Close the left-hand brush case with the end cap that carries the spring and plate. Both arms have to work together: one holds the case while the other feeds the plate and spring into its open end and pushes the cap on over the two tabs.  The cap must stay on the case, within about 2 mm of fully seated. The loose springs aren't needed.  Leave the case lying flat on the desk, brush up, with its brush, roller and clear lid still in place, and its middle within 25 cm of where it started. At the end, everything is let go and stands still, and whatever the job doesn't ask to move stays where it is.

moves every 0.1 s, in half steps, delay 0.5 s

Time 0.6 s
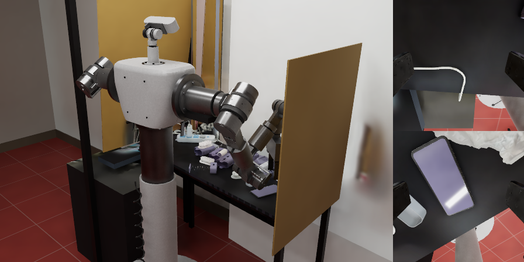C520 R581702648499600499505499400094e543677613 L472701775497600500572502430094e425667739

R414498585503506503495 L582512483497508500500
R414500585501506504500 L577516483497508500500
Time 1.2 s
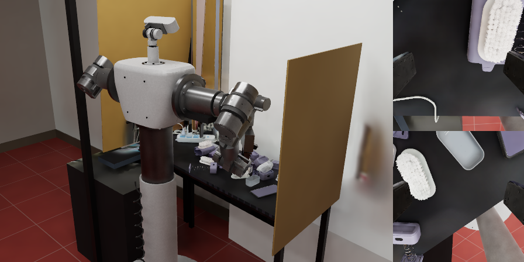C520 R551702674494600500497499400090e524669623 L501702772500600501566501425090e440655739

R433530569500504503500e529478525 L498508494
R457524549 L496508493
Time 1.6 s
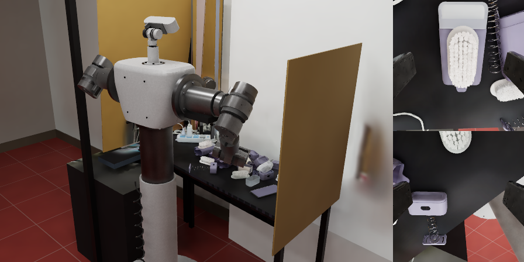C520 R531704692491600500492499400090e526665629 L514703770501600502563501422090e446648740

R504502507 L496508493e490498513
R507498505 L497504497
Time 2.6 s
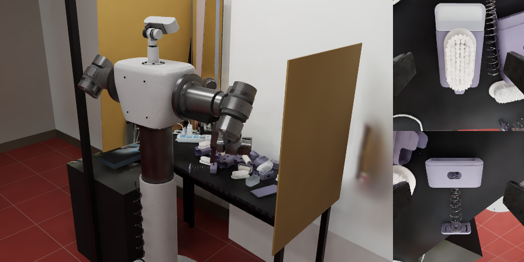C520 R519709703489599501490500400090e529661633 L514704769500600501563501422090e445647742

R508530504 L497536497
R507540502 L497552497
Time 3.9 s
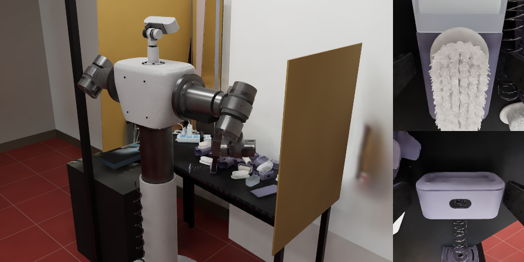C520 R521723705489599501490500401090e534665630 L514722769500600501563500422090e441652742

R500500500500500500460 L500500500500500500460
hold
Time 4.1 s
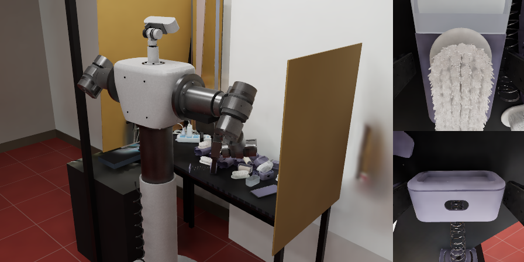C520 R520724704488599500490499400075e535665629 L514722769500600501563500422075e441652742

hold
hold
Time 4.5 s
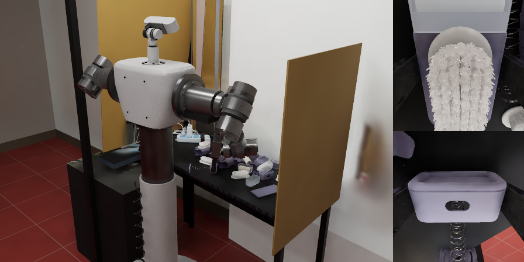C520 R520724704489599501491499400074e536665629 L514722769500600501563500422075e441652743

R504480489502500514490 L486464499
R504470483501500523490 L477450498500496500490
R505460478503500529490 L471442493500494500490
R508462475503504529490e546516477 L464460475500470500490
R508470472502506527490e543518474 L461480460499446498490
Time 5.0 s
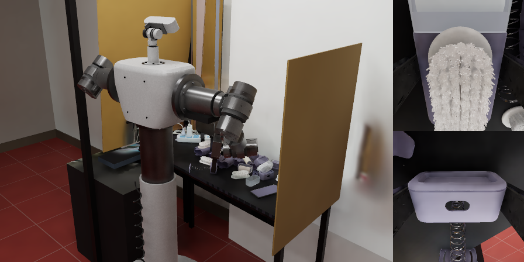C520 R521723704487599501491500400074e537666629 L513721769500600501563500422075e440652743

R511482467502518514490 L458496447497440500490
R513494463501532502490 L457506442498440501490e477554460
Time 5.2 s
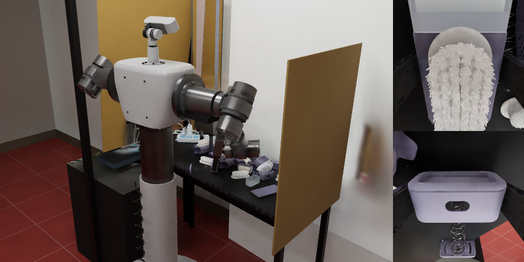C520 R521720702479598502491500400074e539667628 L511716768500600501564500423075e438652744

R514502460500536500490 L458508441500440500490e478552455
R514504457500536500490 L458506441500440500490
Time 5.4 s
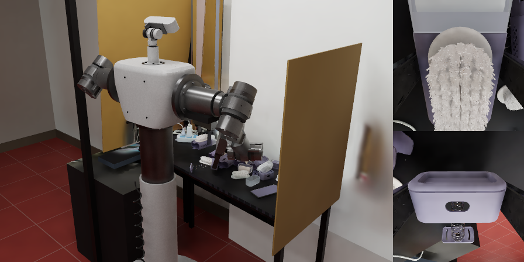C520 R522715700468595504490500401074e543668626 L507710766501600501572500430075e436655744

R514506457500534500490e495540444 L466506434498440501490
R512506458500534500490e495536444 L476508431498440501490
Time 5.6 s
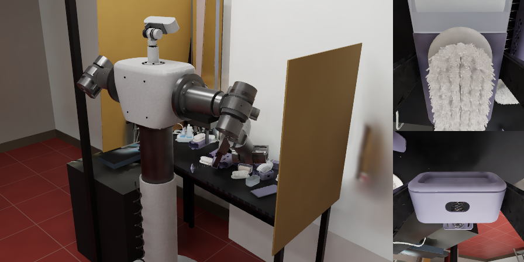C520 R524713697463592506483500401074e545671622 L502709761501600500586499450075e434660740

R515506459500536500490 L484508428497438500490e499534436
R515506456500536500490 L488506427499438498490e498528439
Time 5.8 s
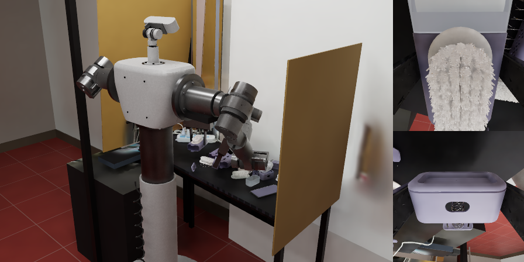C520 R524713693464592512470500405074e544676616 L498710755501600501596499471075e432666735

R512506458500534500490 L488508427500440500490
R512506461498532501490 L490508425498440501490
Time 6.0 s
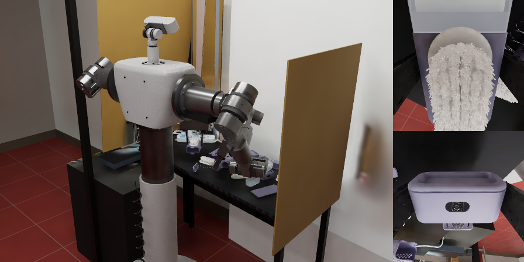C520 R526713688466593516457500410074e543680611 L494711748501600500600499495075e431671727

R509502474500522500490 L496516436498454501490e495518450
R504502483500512500490 L503526448497466500490e485516476
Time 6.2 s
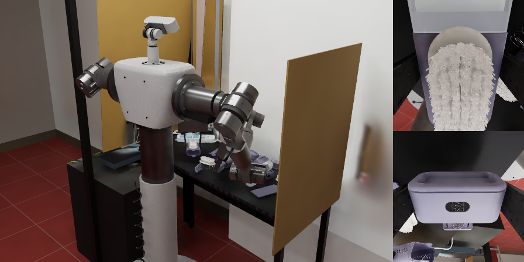C520 R527713684468592521445500416074e541684605 L492711741501600500598499520075e432675720

R499502496e508504491 L509534464500482500490
R497500503e513500497 L514538476500494500490
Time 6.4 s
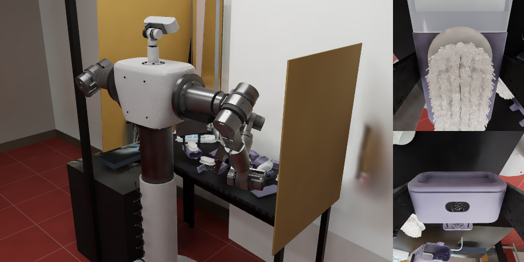C520 R529714679471592525434500425074e539686600 L491712733502600500591498542075e432678712

R495500507 L511528485e484506518
R492500509 L508518491e484502534
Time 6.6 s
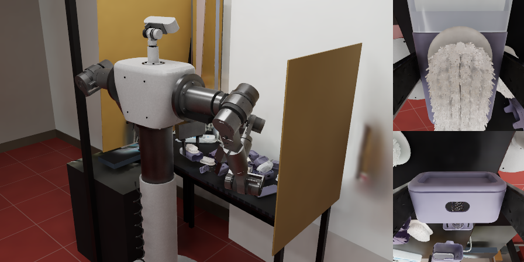C520 R530714676474592528428500431074e536688596 L490713725501600499581499559075e432680706

R495500507 L503508497
R494500505
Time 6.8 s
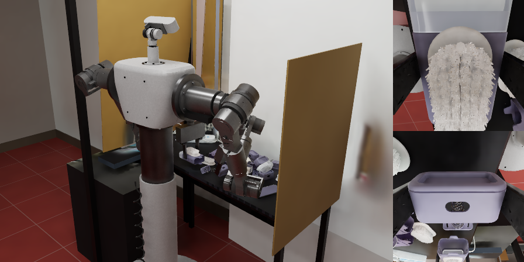C520 R530714675474593528426499433074e537689595 L491717722502600500576499566075e431682703

hold
Re512500498 Le494498518
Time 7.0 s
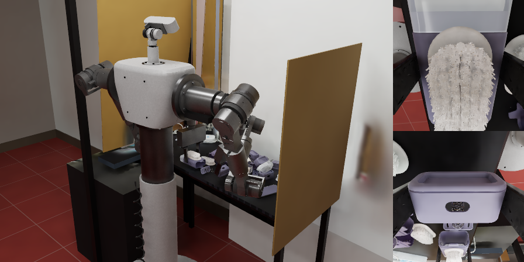C520 R530714675474593528426499433074e537689595 L493720719502600498575500566075e429683704

Re512500498 Le494498518
hold
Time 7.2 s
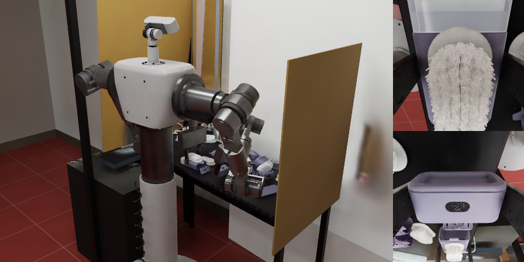C520 R529714676474593528426499433074e537689595 L493721719502600499575500566075e428683706

hold
hold
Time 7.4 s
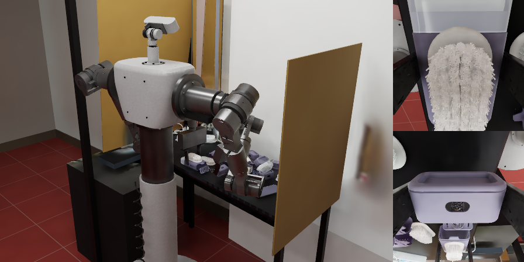C520 R528714677474593528426499433074e537688596 L493721719502600499575499566075e428683707

hold
hold
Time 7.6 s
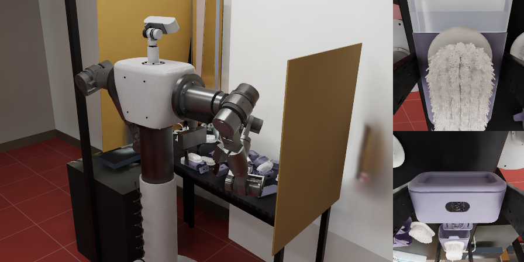C520 R528714677474593528426499433074e538688596 L493721719502600499575500566075e428682708

hold
L500502500
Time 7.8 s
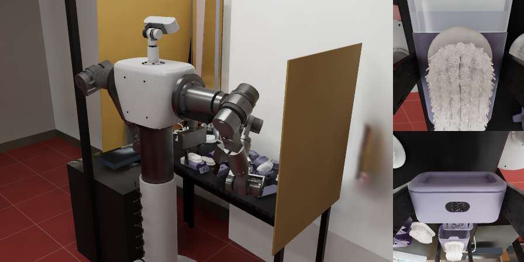C520 R528714677474593528426499433074e538688595 L493721719502600499575499566075e428682708

L500504500
L500506500
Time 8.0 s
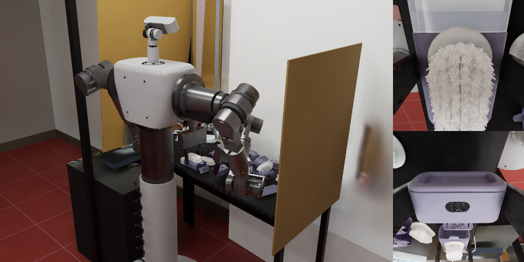C520 R528714677474593528426499433074e538688595 L493721719502600499575500566075e428682708

L500504500e490496532
L500504500e488494539
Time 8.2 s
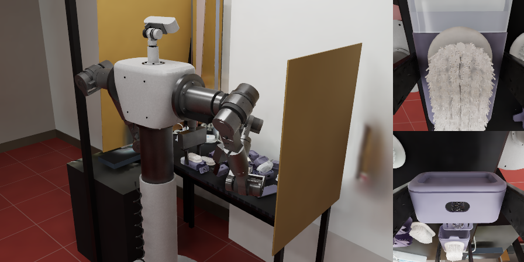C520 R528714677474593528426499433074e538688595 L493721719502600499575499566075e428682708

L498504501
L500500500
hold
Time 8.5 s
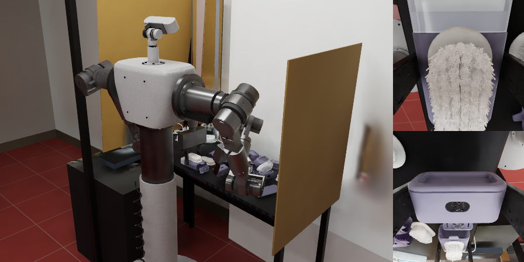C520 R528714677474593528426499433074e538688595 L493722719502600499575499566075e427682710

hold
hold
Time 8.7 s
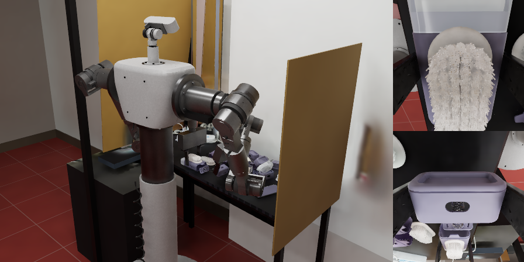C520 R528714677474593528426499433074e538688595 L493722719502600499575499566075e426682712

R504500505
R506500508
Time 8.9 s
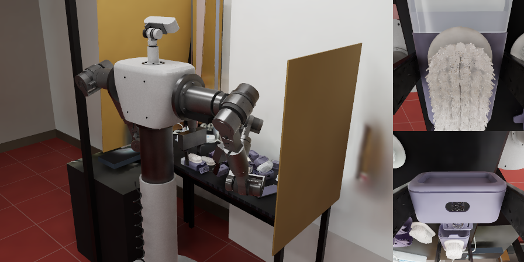C520 R528714677474593528426499433074e538688595 L493722719502600499575499566075e426682713

R505498509500502500490
R503498510
R501500510
R498500507
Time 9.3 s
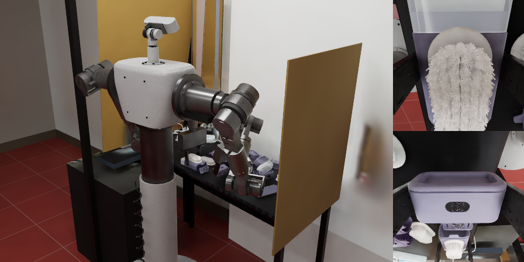C520 R529714677474593528426499433074e538688596 L493722719502600499575499566075e426682713

R497500503e510500499
Re512500498
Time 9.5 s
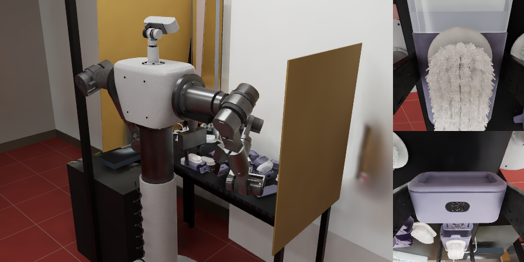C520 R529714678474593528426499433074e538688596 L493722719502600499575499566075e426682713

hold
hold
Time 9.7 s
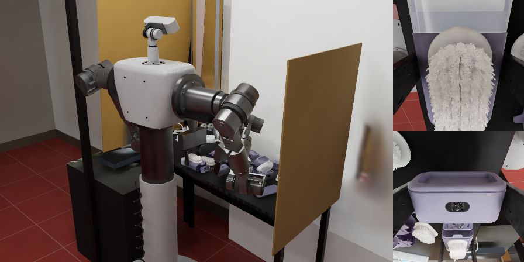C520 R529714679474593528426499433074e539688597 L493722719502600499575499566075e426682713

hold
R495500504
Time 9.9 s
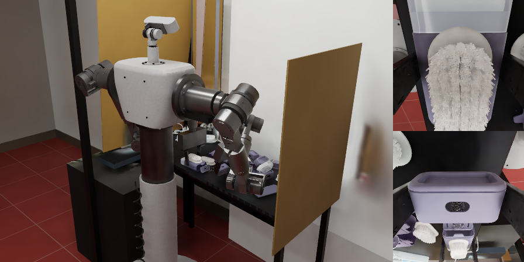C520 R529714679474593528425499434074e539688597 L493722719502600499575499566075e426682713

R491498511
R487498516
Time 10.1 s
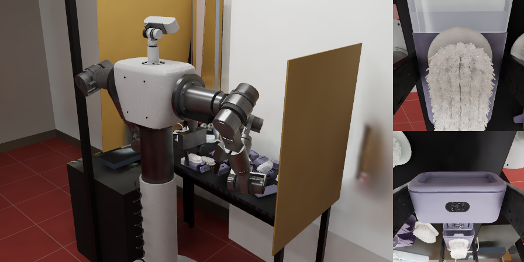C520 R529714679475593528425499433074e540688597 L493722719502600499575499566075e426682713

R486500517
R484508516496502495490
R483516517492502494490
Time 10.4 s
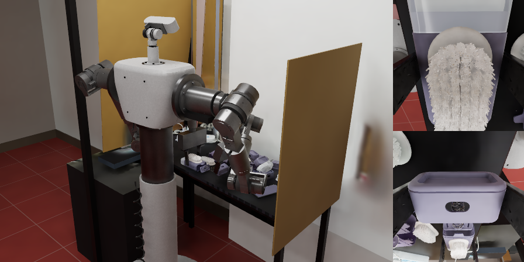C520 R529714680475593528425499433074e540688597 L493722719502600499575499566075e426682713

R481520521491500492490e506486529
R481524524488500489490e508482532
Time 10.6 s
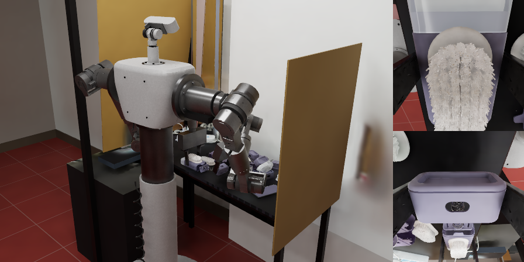C520 R528714681474593528425499433074e539687598 L493722719502600499575499566075e426682713

R478522526486498486490
R472518532483498486490
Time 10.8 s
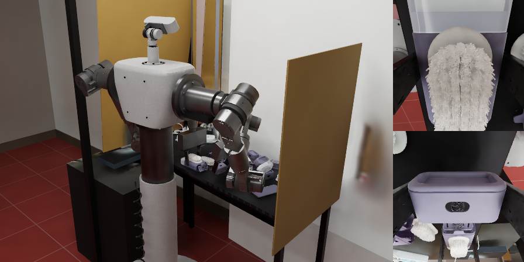C520 R526715683476593527425499434074e538686600 L493722719502600499575499566075e426682713

R471512534484500484490
R470508533484500484490
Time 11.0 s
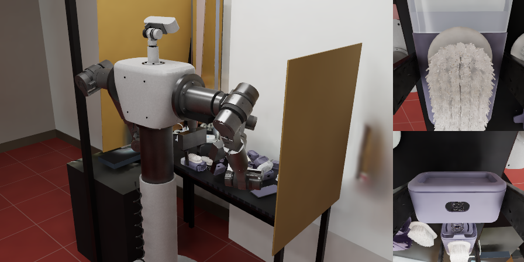C520 R524718685479595523424499435074e538685603 L493722719502600499575499566075e426682713

R470504530491500492490e496466545
R475502529e509478529
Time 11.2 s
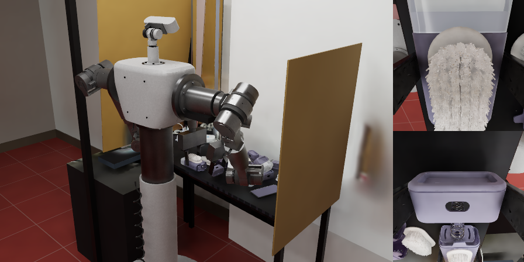C520 R522720687484597518425499434074e537682608 L493722719502600499575499566075e426682713

R481500524
R483500520
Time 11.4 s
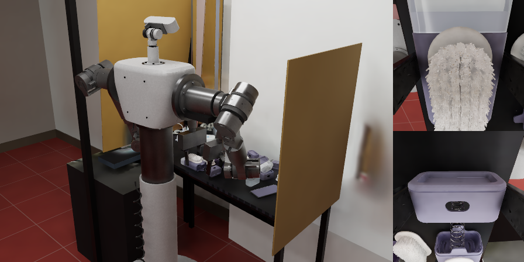C520 R519722691489599511425499434074e535679614 L493722719502600499575499566075e426682713

R486500517
R489500515e512488514
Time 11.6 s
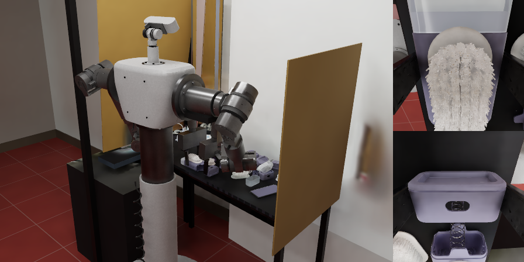C520 R515722694493599507425499434074e534675619 L493722719502600499575499566075e426682713

R487500513e516488513
R487498513
